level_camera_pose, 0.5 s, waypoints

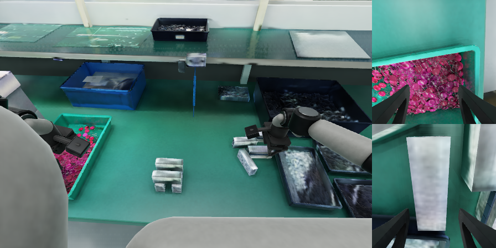R 316 571 427, 0 100 0, 3 0 100, 55. L -363 467 310, -1 100 -1, -26 -1 -97, 56. Base. Camera 614, 0 72 70, 100 0 0
R579643357500600500503500600055 L409617327499600499474499403056 B500500500

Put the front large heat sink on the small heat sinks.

R577646356500600500501500600019 L409617327499600500474499403056
